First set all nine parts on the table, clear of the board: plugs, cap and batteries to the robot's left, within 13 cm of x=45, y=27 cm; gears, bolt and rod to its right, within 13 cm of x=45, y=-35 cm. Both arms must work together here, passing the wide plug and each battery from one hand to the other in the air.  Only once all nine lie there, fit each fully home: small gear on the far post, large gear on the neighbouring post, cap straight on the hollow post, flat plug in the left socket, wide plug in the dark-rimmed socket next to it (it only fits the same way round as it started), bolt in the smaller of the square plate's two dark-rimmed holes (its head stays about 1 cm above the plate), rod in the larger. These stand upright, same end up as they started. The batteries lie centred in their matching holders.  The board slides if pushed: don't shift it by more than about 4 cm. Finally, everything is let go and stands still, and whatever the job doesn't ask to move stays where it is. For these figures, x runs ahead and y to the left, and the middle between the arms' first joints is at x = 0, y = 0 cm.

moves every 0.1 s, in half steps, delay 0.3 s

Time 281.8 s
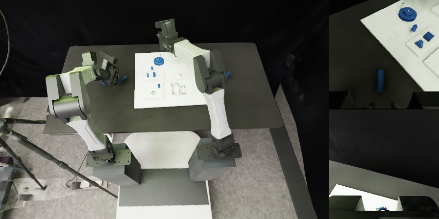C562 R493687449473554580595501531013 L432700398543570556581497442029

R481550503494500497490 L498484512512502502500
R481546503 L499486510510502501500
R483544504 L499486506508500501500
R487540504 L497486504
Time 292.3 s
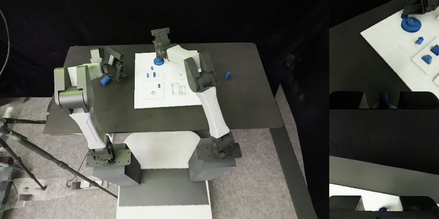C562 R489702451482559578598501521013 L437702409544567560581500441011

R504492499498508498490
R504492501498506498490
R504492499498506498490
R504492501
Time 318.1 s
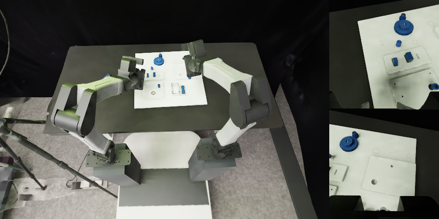C562 R525685398486576564597497526014 L456697392516570569597502477048

R426526469487492494490 L441478506507534495500
R426528469485492492490 L439480503505534495500
R428528467485492492490 L441478506505534497500
R428526469487492492490 L440478512505534497500
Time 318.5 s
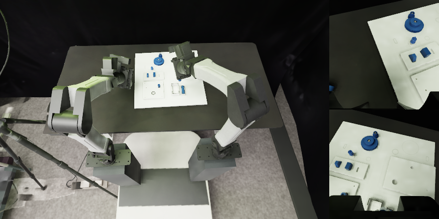C562 R509684394480576562594496534014 L440697393523569568595501468048

R428526467487492492490 L439480515505536497500
R428528467487492492490 L438486511503534496500
R430528468487492492490 L438488507503534496500
R457530476487498490490 L467488503503528494500
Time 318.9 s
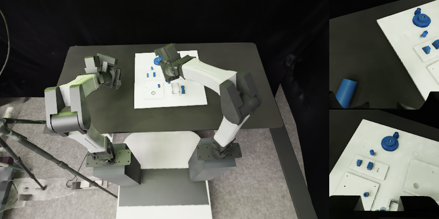C562 R497684391477577559591496541014 L428696394528569567592501460048

R465534477489498490490 L473486504503528494500
R471538480489498490490 L477486505503526494500
R467540479489496490490 L473486508503524494500
R473538480489498490490 L477486507503516494500
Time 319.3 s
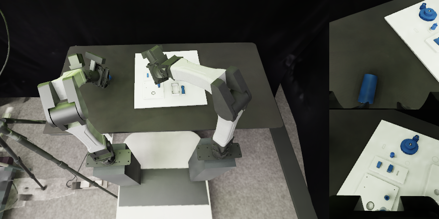C562 R486684388473578557589497546014 L417696395534569564588501452048

R484544484491500491490 L485490504503514494500
R496548487491502493490 L493494503503514494500
R499552490491504493490 L493496507503512494500
R499554492493504493490 L491496507503510494500
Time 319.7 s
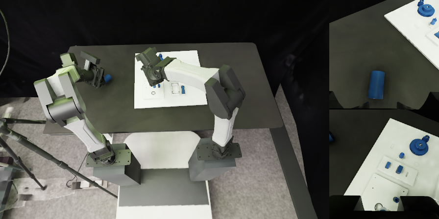C562 R481686386472579555587496549014 L411696395538569561585501447048

R499556490493502493490 L491494509505508495500
R500556488493502493490 L492492511505508495500
R500558486493502493490 L492490513505508495500
R500558488493502493490 L492490513505506495500
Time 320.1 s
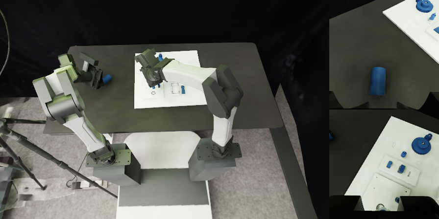C562 R480688386473579555588496548014 L410699395540570559583500444048

R502554488491502493490 L496486512505506495500
R504550488491502493490 L501486510505506495500
R506544487493502493490 L503484510505506495500
R506542487493502493490 L502484512505504495500
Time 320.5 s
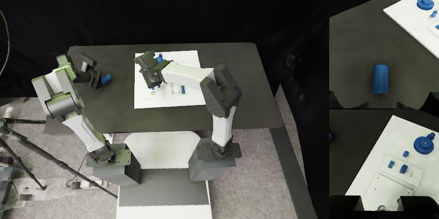C562 R479690386473579555587497548014 L408700395541570559582500443048

R506540487493502493490 L503482510505504495500
R508540487493502491490 L503484510505504495500
R508536487493502493490 L503484510505502497500
R507526491495502493490 L503492505
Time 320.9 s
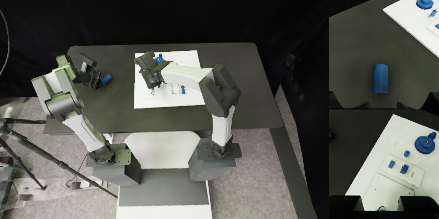C562 R479691386473579555588497548014 L408700395542569559582500442048

R505512497
hold
hold
hold
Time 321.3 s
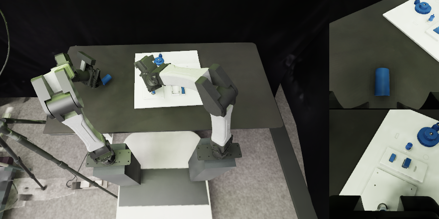C562 R480696384476582553588495548014 L408698397544567560581500441048

hold
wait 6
R498500500 L510508518
R498504500 L519514533
R498504500 L516514533
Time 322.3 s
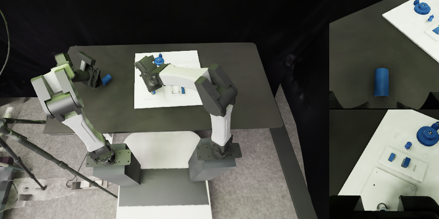C562 R480696384477582553588495547014 L408698397544567560581500441048

R498504500 L516514541
R498504502 L510506544505498505500
R498504502 L505504547507496505500
R500504502 L504502543507498505500
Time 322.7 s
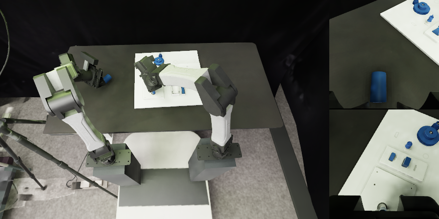C562 R480696384477582553588495548014 L412701398546568557580496441048

R500504502 L501504536507498505500
R500504502 L499506532505498505500
R500504502 L498506530505496505500
L498508528505498505500
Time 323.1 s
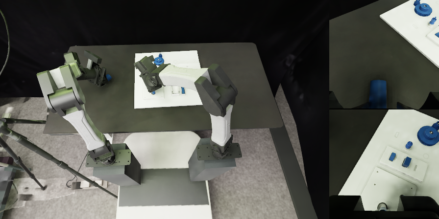C562 R480696384477582552588495548014 L414702403546567558580497440048

L498508526505498505500
L499510524505498505500
L497506520503498505500
L497502518503498505500
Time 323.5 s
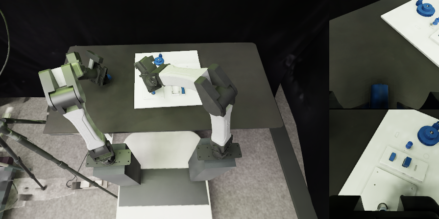C562 R480696384476582553588495548014 L414704404545567559581497441048

R502504498 L496500514
R502504498 L496500514
L496500514
L496500514
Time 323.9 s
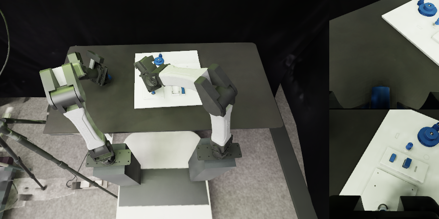C562 R480696384476581553588495548014 L415705405545567559581498441048

L498500512
L497498508
L497496506
L497496504
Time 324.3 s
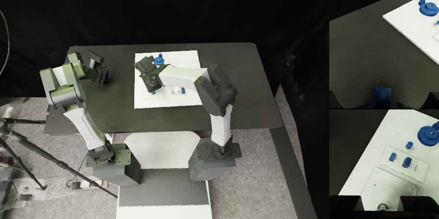C562 R480697384476582553588495548014 L414705406544567560581499441048

hold
hold
hold
hold
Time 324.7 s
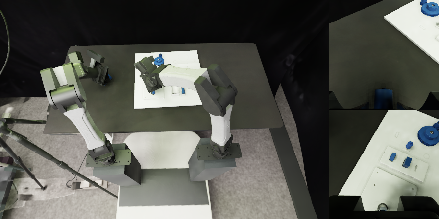C562 R480697384476582553588495548014 L414705407543567561581500442048

R500502500 L500500498500500500471
R500504500 L500500498500500500471
R502506500 L500500498500500500483
R500506500 L500500498500500500492
R500506502 L502502498500500500492
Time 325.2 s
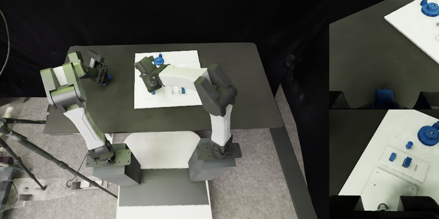C562 R480697384476582553588495548014 L414705407543567561581500442029

R500504502 L502500498500500500492
R500506500 L500492498
R500506500 L500484498
R502506500 L500480498
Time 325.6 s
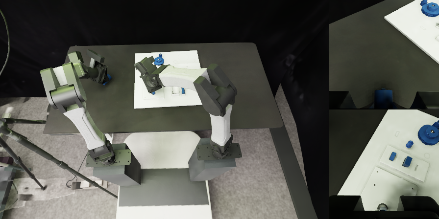C562 R480698384476581553588495547014 L414705407543567561581500442029

R502506498 L500474498
R502506498 L500468500498500502490
R502506498 L500462502
R502506498 L500466502
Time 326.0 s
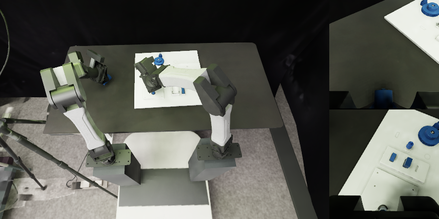C562 R479698385476581553588495547014 L414705407543567560581500442029

R502504498 L502472498
R502502498 L503478494
R500502500 L503478496
L502476498
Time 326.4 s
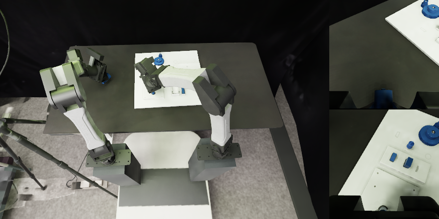C562 R479698385476581553588495547014 L414703408543568560581500442029

L502476498
L502476500
L500480502
L500490502
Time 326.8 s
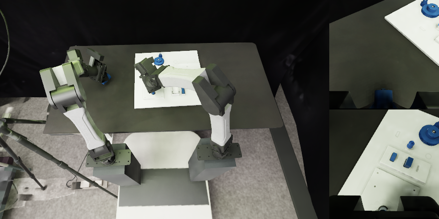C562 R479699385476581553588495547014 L414703407543569559581499442029

hold
L500504498
L500504500
L500504500
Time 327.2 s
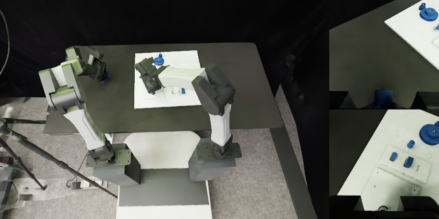C562 R479699385476581553588495547014 L414700407543568560581500442029

hold
hold
hold
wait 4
R502502498505500507490
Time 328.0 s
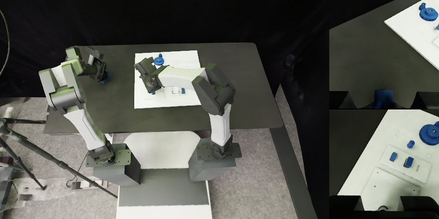C562 R479699385476582553588495547014 L414700407543568560581500442029

R504504499510500514490
R505504497516500518490
R505502495517500521490
R503502496512498516490
R500502498509498509490
R501502496503498507490
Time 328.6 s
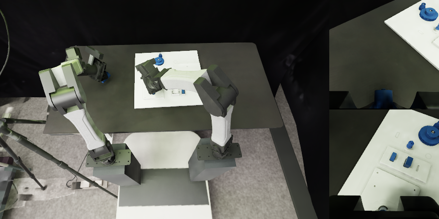C562 R480700384472577557588497547014 L414700407543568560581500442029

R501502496503498505490
hold
hold
hold
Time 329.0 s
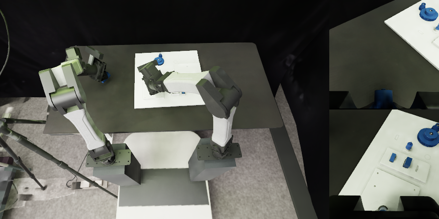C562 R480700384470575559588499547014 L414700407543568560581500442029

hold
hold
hold
hold
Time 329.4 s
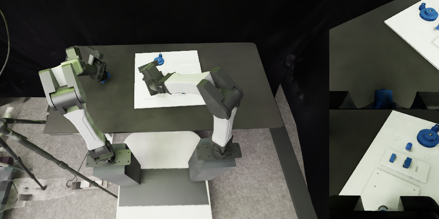C562 R480700384468573560588499547014 L414700407543568560581500442029

R500500500500500500515
R500500500498500500515
R500502500498500500515
R498496502
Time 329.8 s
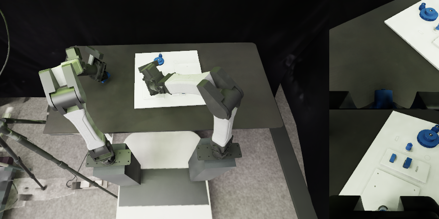C562 R480700384468573560588499548014 L414700407543568560581500442029

R498466502 L502472498
R500438498 L504442499
R501408494 L531436494500494500490
R496380497507502507500 L557436486502488500490
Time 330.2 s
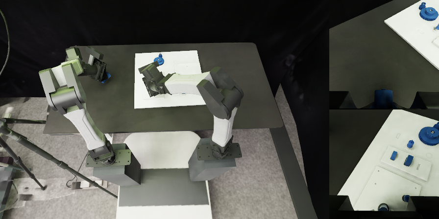C562 R481701383468575558588499548029 L414700407543568560581500442029

R519394509509502509500 L580452477502484498490
R549428513509502507500 L587472472503480496490
R575464511 L580488475501474496490
R593488511 L574494478503470496490
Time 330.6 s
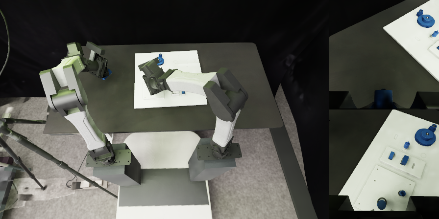C562 R482690382468575558588500548029 L421692407541568561582501443029

R591492511 L573488484505468497490
R581486512 L572482488508468497490
R577480513506494503500 L570478492510468497490
R577478513506494503500 L568480492510468497490
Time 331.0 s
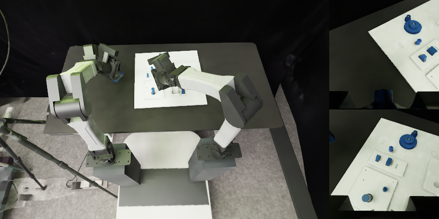C562 R496687384470575560589499545029 L437693402537570562586499449029

R577478513506494503500 L568482490511468495490
R575478515506492503500 L568484488509466495490
R575482513506492503500 L566486487509466495490
R577486509506492503500 L566484487509466495490
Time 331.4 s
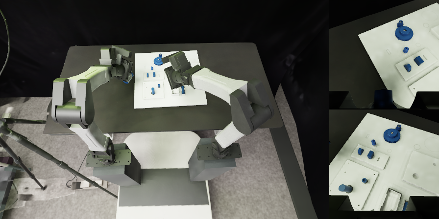C562 R512686386470574560589500545029 L453693400530568567591501459029

R578486507504492501500 L565484485509466495490
R578486507504492501500 L565486485509466495490
R576484509506490501500 L565488485509466493490
R576486507506490501500 L564490489509466493490
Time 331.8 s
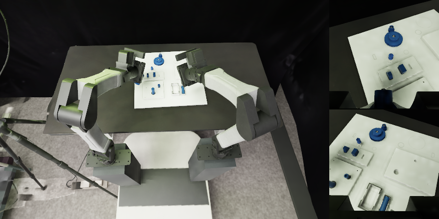C562 R524686388470574560590500544029 L466692398524567570594502467029

R576488507504490501500 L566492493507466493490
R574488507504490501500 L567492498507466495490
R574486507504490501500 L569490496507466495490
R573484511506490501500 L566494491505466495490
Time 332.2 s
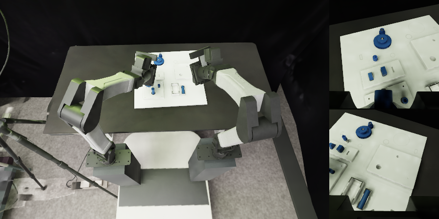C562 R538685390469573561590500544029 L480692394517565574597502477029

R575482515506490501500 L563498487503468496490
R574478521506490501500 L559504484500468498490
R575478525506490499500 L559504484500466498490
R575478523508490499500 L559504482500466498490
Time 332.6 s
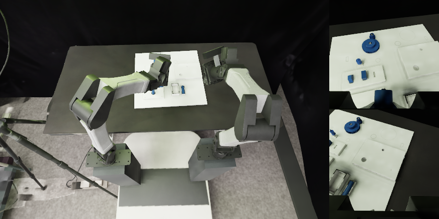C562 R552685389469573561590502544029 L495690393510562578599500487029

R578482521506490499500 L547526485500470500490
R578482519506490499500 L533546484500476502490
R574482521506490499500 L505546491497482504490
R564482519506490499500 L489530494497486504490
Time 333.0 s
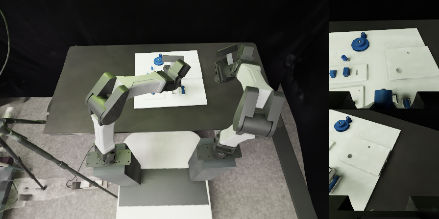C562 R567684392468573561589502545029 L511691391502560580600498499029

R552484518506492499500 L484506500500490500490
R530486514506492501500 L489490505502492498490
R527486512504494501500 L491492505502494498490
R524486514504494501500 L492492503
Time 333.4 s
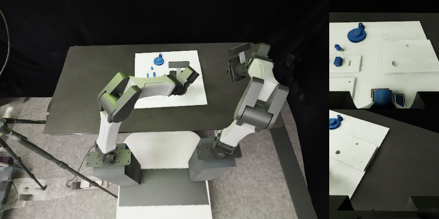C562 R577684393467572561589501546029 L511697390497562579600500503029

R530484516504496499500 L492492503
R530484516504498499500 L494494501
R526486514 L496494501
R524486514 L498494500
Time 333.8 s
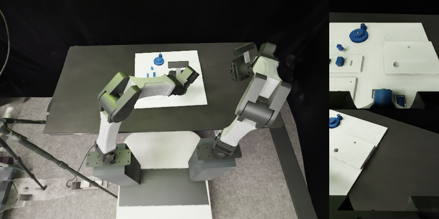C562 R581684394465572561588502548029 L511697390496561579600500505029

R524488514 L498494500
R524488514 L500494500
R520488513507498497500 L500492500
R514486514507498497500 L500494500
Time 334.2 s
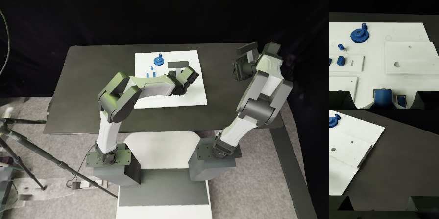C562 R583683394465572560588502548029 L511697390496561579600500505029

R510486514 L500494500
R510486514 L500494500
R510486514 L500496500
R510486514
